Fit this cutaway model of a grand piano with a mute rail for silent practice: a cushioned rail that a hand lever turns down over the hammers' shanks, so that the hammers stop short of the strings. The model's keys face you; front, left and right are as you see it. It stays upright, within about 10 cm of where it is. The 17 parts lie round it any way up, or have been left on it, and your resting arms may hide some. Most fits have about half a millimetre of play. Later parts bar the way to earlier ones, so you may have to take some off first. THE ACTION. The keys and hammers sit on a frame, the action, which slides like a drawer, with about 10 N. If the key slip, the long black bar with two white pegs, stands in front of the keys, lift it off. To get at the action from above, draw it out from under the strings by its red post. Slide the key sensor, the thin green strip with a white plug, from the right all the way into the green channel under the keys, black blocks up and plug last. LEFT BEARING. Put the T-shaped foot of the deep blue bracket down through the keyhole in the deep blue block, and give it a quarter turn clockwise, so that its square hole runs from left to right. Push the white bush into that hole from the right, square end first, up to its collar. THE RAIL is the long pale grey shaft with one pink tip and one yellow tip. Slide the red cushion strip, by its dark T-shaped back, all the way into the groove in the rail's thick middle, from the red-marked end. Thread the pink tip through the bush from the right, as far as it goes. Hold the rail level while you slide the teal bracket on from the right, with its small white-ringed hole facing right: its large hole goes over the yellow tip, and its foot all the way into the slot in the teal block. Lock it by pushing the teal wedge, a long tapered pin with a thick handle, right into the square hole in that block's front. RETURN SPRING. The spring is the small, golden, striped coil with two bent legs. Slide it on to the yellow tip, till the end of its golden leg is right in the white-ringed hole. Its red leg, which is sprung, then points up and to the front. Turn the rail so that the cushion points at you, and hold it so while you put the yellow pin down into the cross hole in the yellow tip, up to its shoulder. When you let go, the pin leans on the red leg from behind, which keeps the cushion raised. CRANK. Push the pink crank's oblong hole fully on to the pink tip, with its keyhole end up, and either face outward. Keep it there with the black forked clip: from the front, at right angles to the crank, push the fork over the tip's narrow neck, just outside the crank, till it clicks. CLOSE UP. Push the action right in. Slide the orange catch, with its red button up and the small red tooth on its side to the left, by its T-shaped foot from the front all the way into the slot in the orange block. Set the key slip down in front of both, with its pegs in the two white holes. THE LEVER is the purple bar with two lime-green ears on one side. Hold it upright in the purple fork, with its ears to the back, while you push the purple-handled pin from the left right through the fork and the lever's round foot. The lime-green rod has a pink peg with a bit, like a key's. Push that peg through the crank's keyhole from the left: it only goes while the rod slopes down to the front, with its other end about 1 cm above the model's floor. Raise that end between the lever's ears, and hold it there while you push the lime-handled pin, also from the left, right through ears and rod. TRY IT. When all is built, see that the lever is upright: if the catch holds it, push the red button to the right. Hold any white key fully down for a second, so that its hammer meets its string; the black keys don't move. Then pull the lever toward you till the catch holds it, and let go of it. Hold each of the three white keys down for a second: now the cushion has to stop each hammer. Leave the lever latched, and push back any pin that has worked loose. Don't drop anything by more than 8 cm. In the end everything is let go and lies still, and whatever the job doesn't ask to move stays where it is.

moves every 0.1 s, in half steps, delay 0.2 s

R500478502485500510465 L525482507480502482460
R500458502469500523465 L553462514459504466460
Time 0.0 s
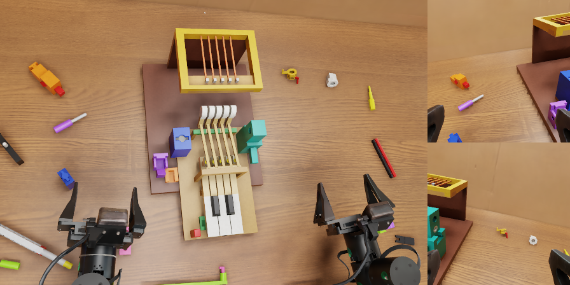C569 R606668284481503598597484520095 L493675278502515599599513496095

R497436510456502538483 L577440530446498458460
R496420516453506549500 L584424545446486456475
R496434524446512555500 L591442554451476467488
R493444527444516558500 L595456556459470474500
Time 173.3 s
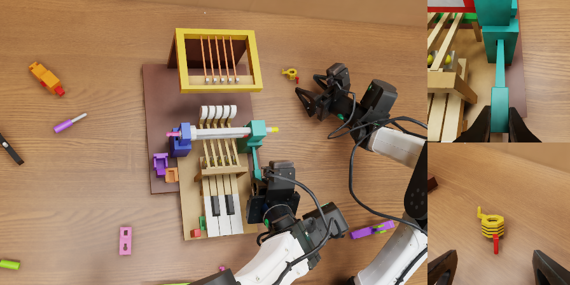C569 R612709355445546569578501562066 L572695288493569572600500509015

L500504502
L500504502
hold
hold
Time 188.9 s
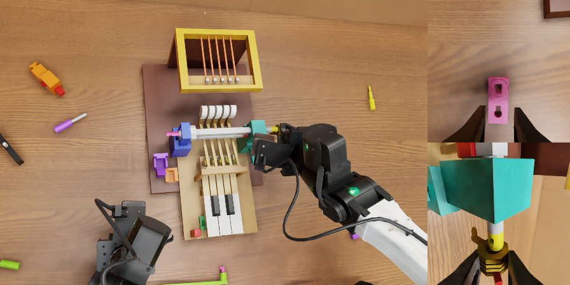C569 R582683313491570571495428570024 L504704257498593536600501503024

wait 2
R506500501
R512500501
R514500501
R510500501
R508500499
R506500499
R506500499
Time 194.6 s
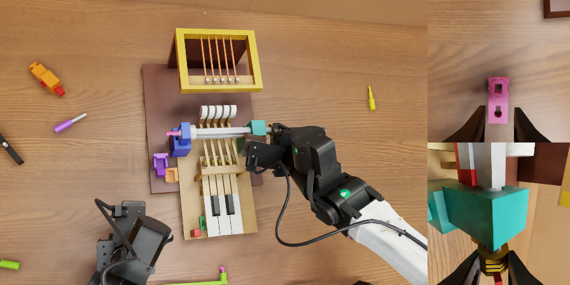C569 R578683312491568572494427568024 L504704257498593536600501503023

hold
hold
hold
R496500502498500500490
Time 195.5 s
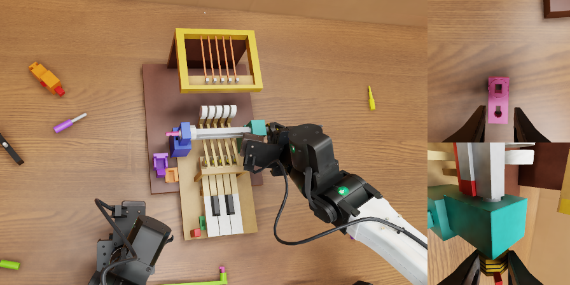C569 R577683313490570571494428569024 L504704257498593536600501503023

hold
R494500499
R490500499
R488500499
R490500499
R496500500
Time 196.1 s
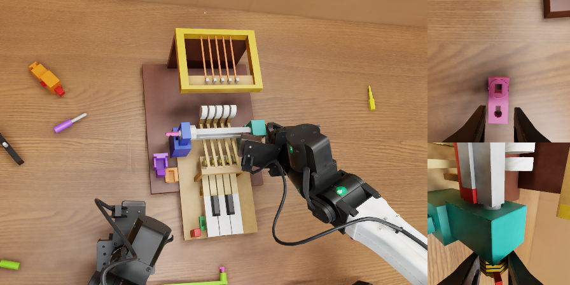C569 R575683312489570571493428569024 L504704257498593536600501503023

hold
hold
hold
R492500497
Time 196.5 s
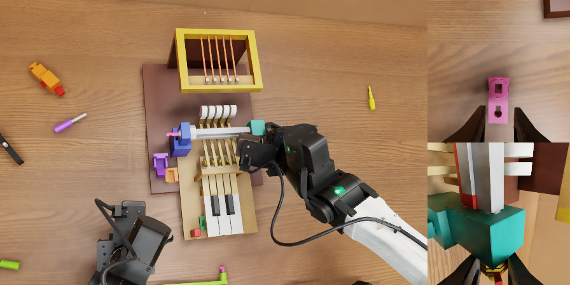C569 R574683312489570571494428569024 L504704257498593536600501503023

R484500496500498502490
R482500496
R482500496
R482500496500494504490
R480500496500494504490
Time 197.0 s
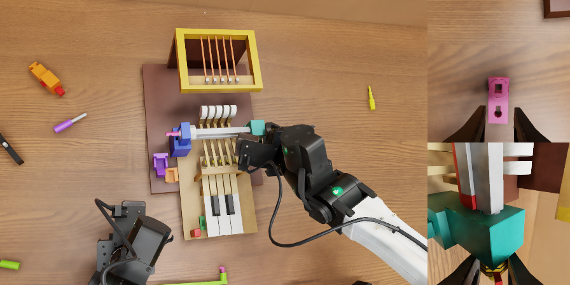C569 R574683312492569572495428569024 L504704257498593536600501503023

R480500496498494504490
R486500499498494504490
R492500499500494504490
R498500500500496502490
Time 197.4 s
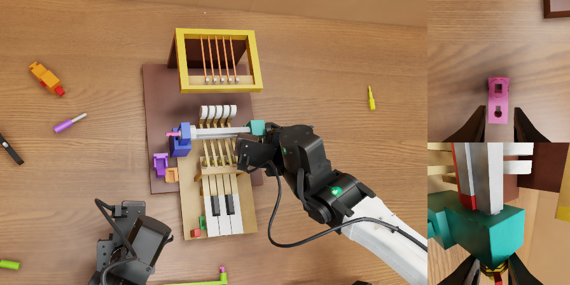C569 R574683312492569572495428569024 L504704257498593536600501503023

R498502500
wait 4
R500500500500498502514
R500500500500500500509
R500500500500500500507
hold
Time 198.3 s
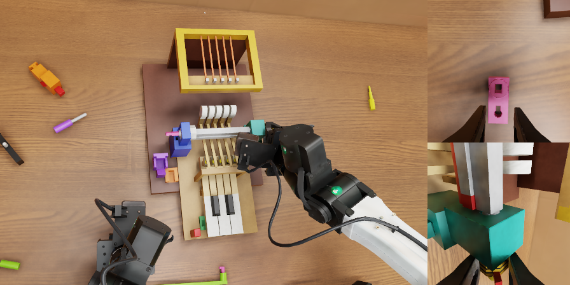C569 R574683312491569572494428569035 L504704257498593536600501503023

hold
hold
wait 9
L500506504502500500535
L499514506506500501535
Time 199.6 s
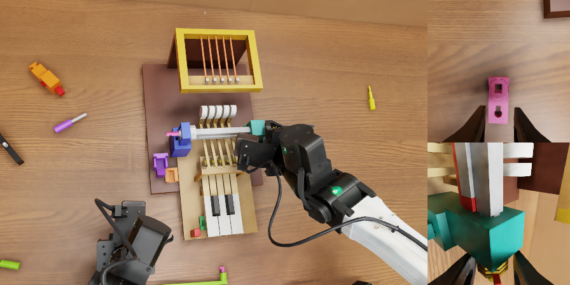C569 R574683312491569571494428569033 L504704257498593536600501503023

L499520508508500501516
L497520506508500501500
L499518508510502501500
L499518508510502499500
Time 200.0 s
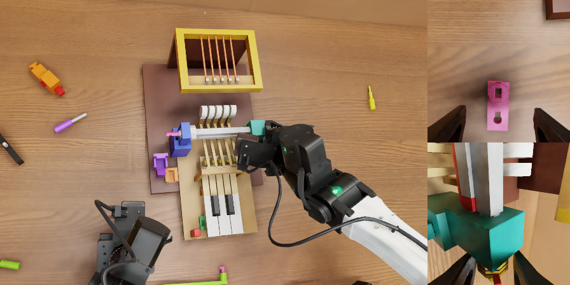C569 R574683312491569571494428569033 L504707258498592539600501503058

L499518508512502499500
L499518508510504501500
L497518508510504501500
L497518510510504503500
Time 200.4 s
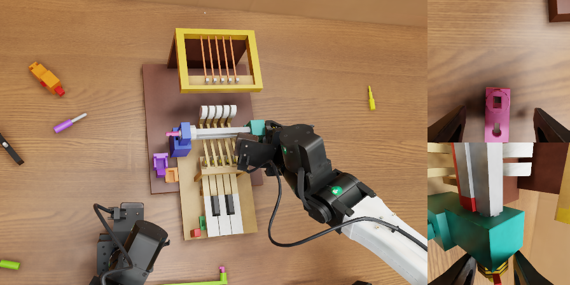C569 R574683312491569571494428569033 L504710259499590544600499504058

L497518508510502503500
L497518508510502503500
L498514504506504503500
L498508500
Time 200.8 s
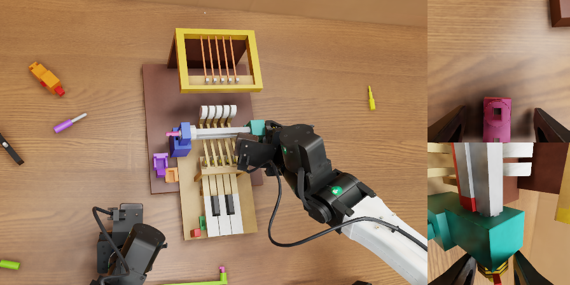C569 R574683312491569571494428569033 L503713260499587549600499504058

hold
hold
hold
L500500502502502500460
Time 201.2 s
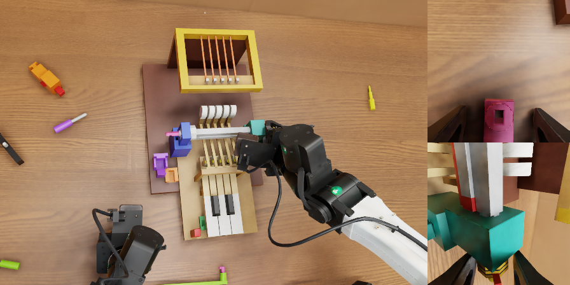C569 R574683312491569571494428569033 L503715260499587550600499503058

L500500500502502500460
L502500500502500500464
L502498502502500500477
L502498502500500500477
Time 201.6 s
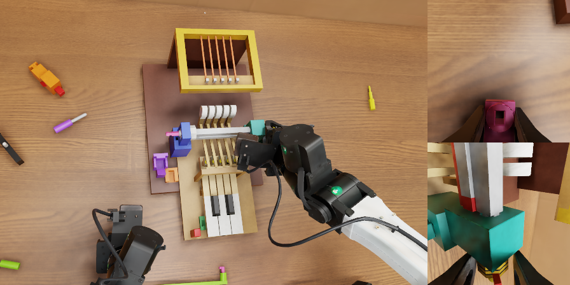C569 R574683312491569571494428569033 L503715260499586551600500502024

L500500500500500500477
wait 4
R514472481500506502500 L511454513501496490490
R526446462497510506500 L521410526504494480490
R566436483496530524500 L544404543492484459490
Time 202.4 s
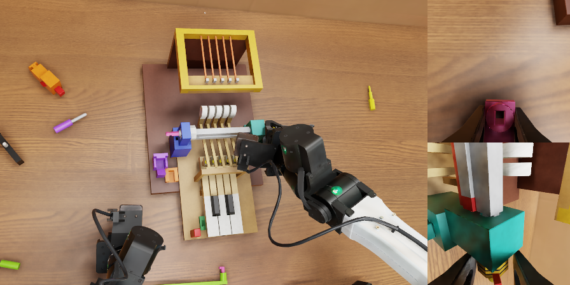C569 R574683312492570571494429570033 L503715260499587550600500502024

R601444511492550537500 L559422550480476442490
R627470531487566547500 L564454543463472430490
R630490530482568552500 L570464539460470421490
R623494531484568557500 L571454554465468416490
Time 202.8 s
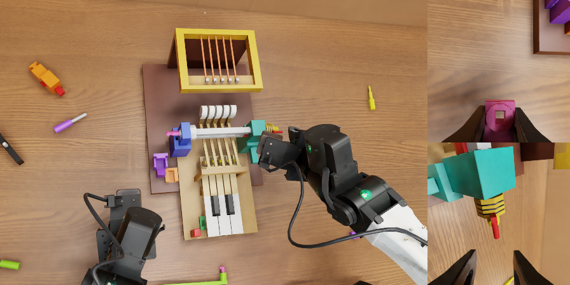C569 R588678309499575566513434574033 L506704265507590543598486512024

R617494538486568559500 L566448559465466414490
R611502552490566557500 L557440568467466412490
R606510559492562555500 L549438573469464410490
R604518565495556552500 L536434580471464409490
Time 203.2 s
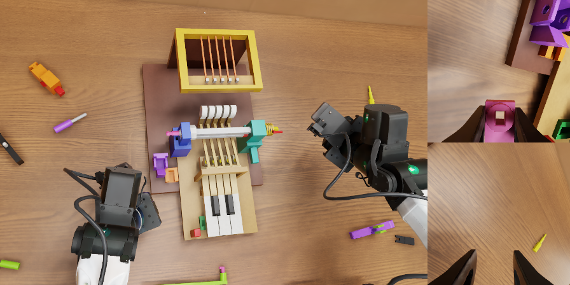C569 R615679315506582557562452563033 L513701274537589526580456540024

R601524569497552550500 L525428587473464409490
R604530565499548546500 L506422595475464407490
R606534561500546542500 L492418598477464407490
R609536554502544540500 L480418598482464406490
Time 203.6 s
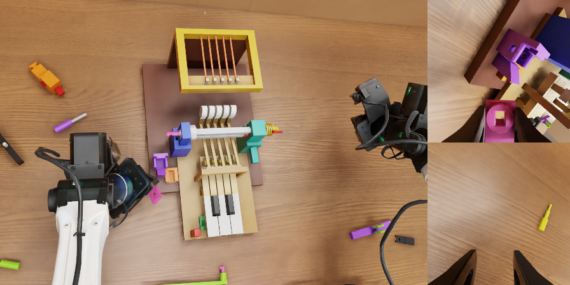C569 R632683324505585552585469543033 L514697286561575523551440561024

R611538550504544539500 L474418598484466406490
R610548544506542535500 L500428574490476425490
R606554541507538533500 L531438549494486443490
R572556538505526527500 L546448521492494461490
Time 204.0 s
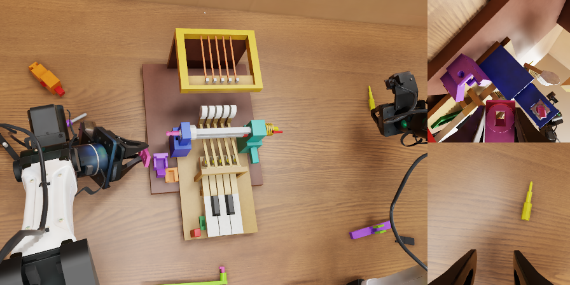C569 R652692332503587549597487518033 L509691301581549533511433574024

R542554541506516519500 L551470495483500470490
R514542538507508513500 L537478488482500478490
R503532532505502509500 L521476490490502485490
R502514522506500505500 L513474491495502487490
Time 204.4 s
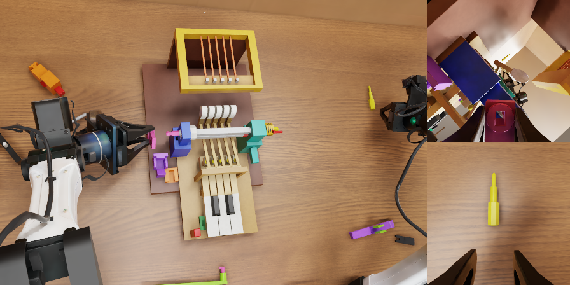C569 R665704338501587549600498502033 L514687307585537537496433575024

R500502518506498503500 L511474493499504490490
R499494514 L511474493501504490490
R499494512 L511474493503504490490
R499494512 L509476495503504492490
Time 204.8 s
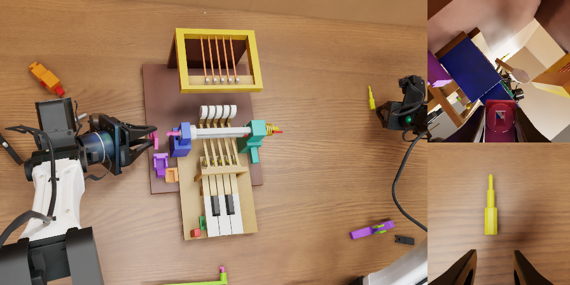C569 R665706339500587550600499501033 L514687307586536537494436576024

R499494512 L506486497501502494490
R499496510 L504494498
R499500506
hold
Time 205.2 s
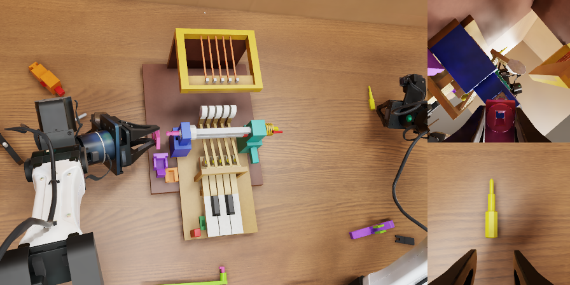C569 R665706340500586551600499501033 L515684307587533536493435576024

hold
hold
hold
hold
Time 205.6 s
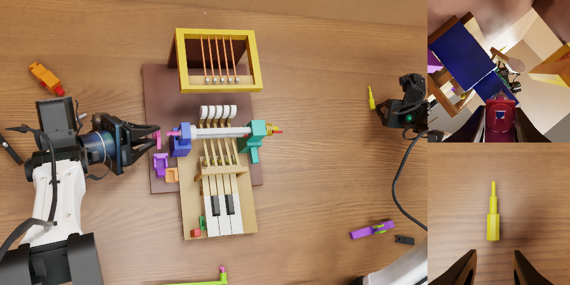C569 R665706341499586551600500502033 L515683307587533536493436576024

L506502501
L512502501502500500490
L510502499
L510502499498500498490
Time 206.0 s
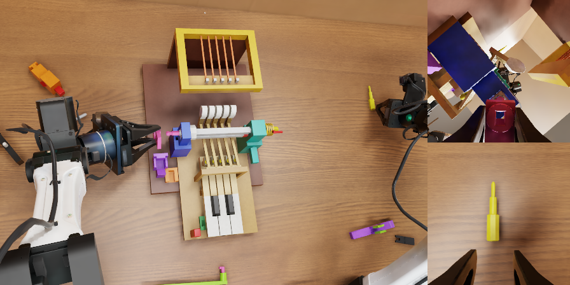C569 R665706341499586551600500502033 L516683307588532536493434575024

L512502501
L512502501
L506502499
hold
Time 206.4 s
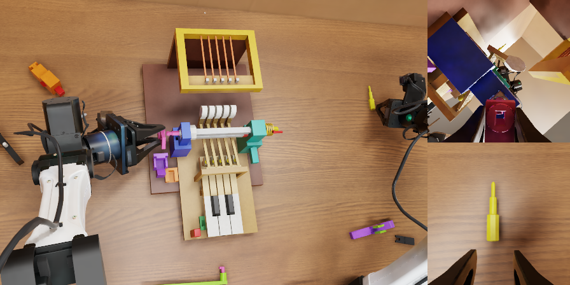C569 R665706341499586551600500502033 L518683307588531536493433574024

hold
hold
hold
L504502502
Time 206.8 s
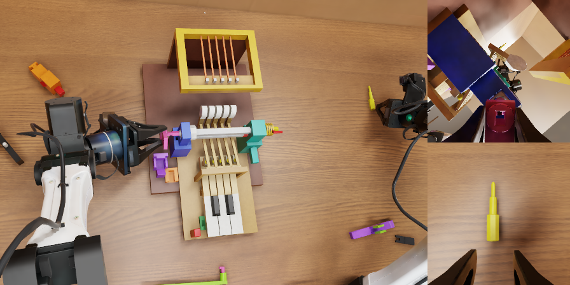C569 R665706341499586551600500502033 L519683307588531536493434575024

L508502503
L514502503
L514502501
L514502501
L514500501
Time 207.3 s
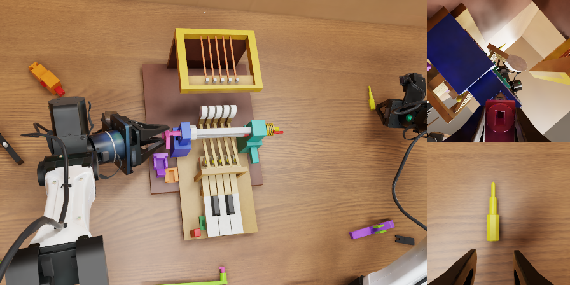C569 R665706341499586551600500502033 L521683307588531536493434575024

L508500503
L504502502
hold
hold
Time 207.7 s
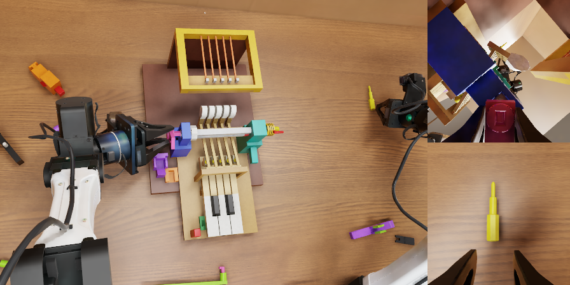C569 R665706341499586551600500502033 L522683307588531536493435575024

L512500501
L526500503
L532500499498502498490
L526500497
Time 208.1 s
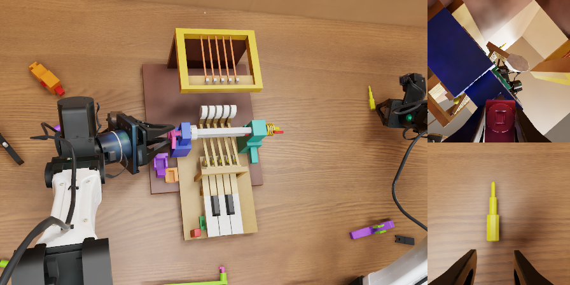C569 R665706341499586551600500502033 L523683307588531536493433574024

L516498498
L517500496496504498490
L517500494498506498490
L517498494498506498490
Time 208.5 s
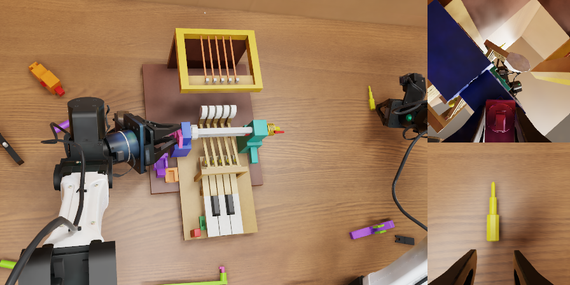C569 R665706341499586551600500502033 L526683308587531537492434575024

L517498494498506498490
L511500495
L506500497500504498490
L500500498
L494500499500502498490
L490500499
L492500501
L492498503
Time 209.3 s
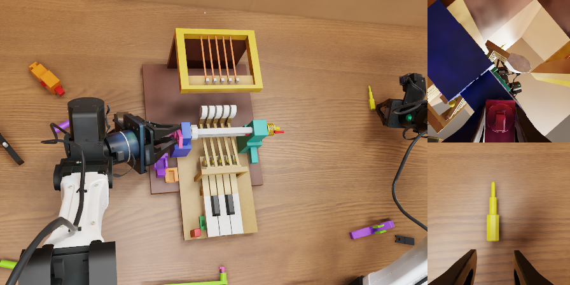C569 R665706341499586551600500502033 L526684307587532537492435575024

L494498503
L494498503
L494498503
L494498503
L496498504
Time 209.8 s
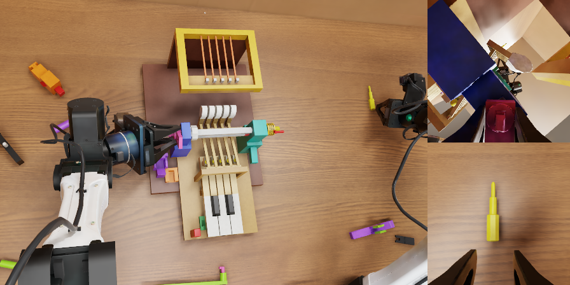C569 R665706341499586551600500502033 L526684307588531536492435575024

L496498504
L495498506
L497500506
L497500506
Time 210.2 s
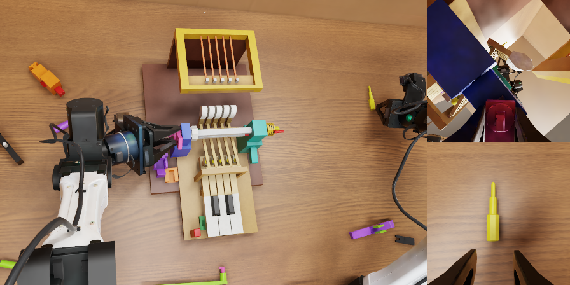C569 R665706341499586551600500502033 L526683307588531536493434575024

L498500504
L498500504
L498500504
L498500504
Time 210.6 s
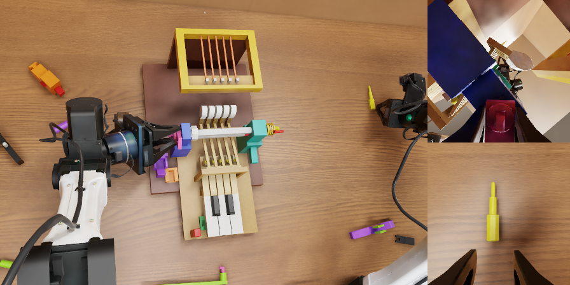C569 R665706341499586551600500502033 L526683307589530535493434575024

L498500504
L498500504
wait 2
R499510506500502500514
R499518514500502500514
R498528516500502502508
R494530517
R490528519
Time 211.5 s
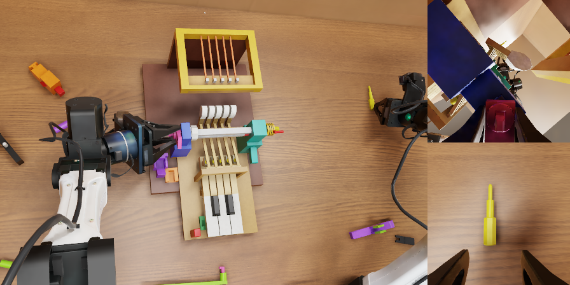C569 R666707342500585552600499502047 L526683307589530535493434575024

R490526523
R490526523
R490528521
R491518513
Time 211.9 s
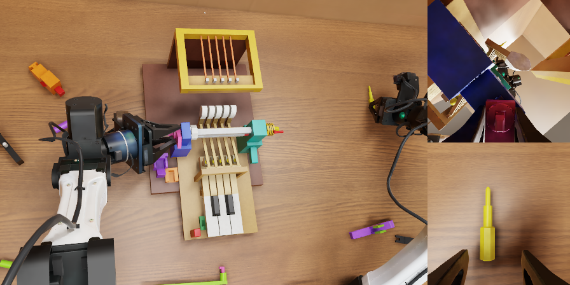C569 R666713345499585552600500502047 L525683307588530536493434575024

R491508507
R493500505
R493498505
R493500505
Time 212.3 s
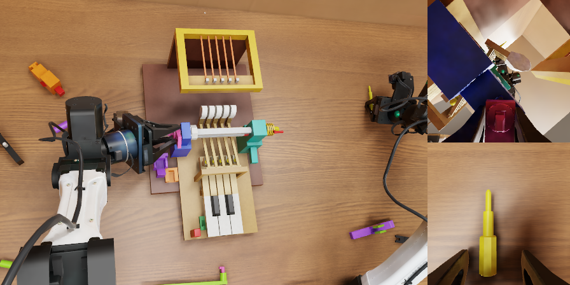C569 R666715347499586552600500501047 L525683307588530536493434575024

R494502503
R494502501
R496502500
R498502498
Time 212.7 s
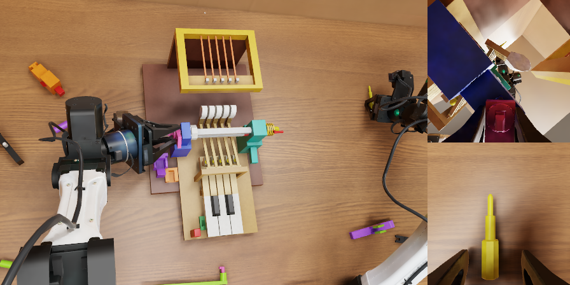C569 R665715347499585552600500501047 L525683307588530536493434575024

R500502498500500500460
R500502498500500500460
R500502498498500500474
R500502498498500500487
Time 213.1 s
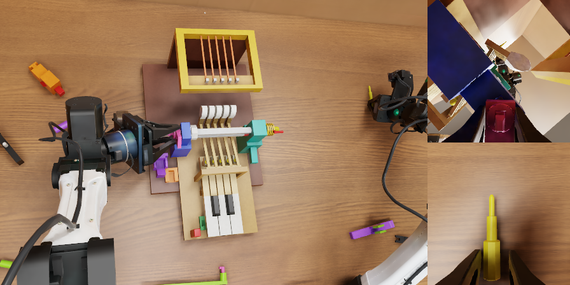C569 R665715347499585552600501501020 L525683307588530536493434575024

R500502498498500500487
R500502498500500500487
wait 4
L500500500500498502533
L500500500500498502533
L500500498500500500524
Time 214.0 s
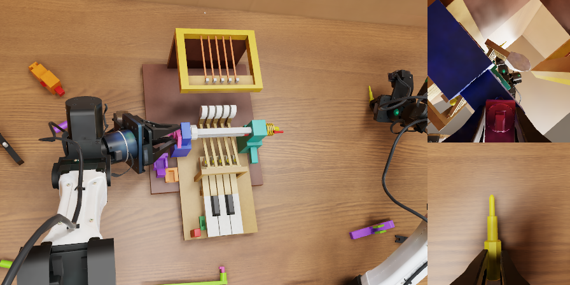C569 R665715347499585552600500501013 L525683308588531536492434575031

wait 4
R498502498
R498502498 L487494493
R498502498 L475488487
R498504498 L471482487
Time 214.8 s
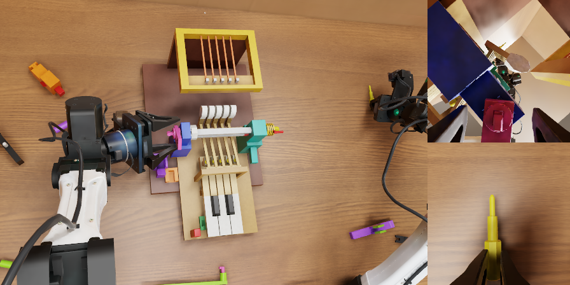C569 R665715347499585552600500501013 L525684307588531536492435576055

L482472496514504501500
L486470499516504502500
R498502498 L486474497512504501500
L485476494510504501500
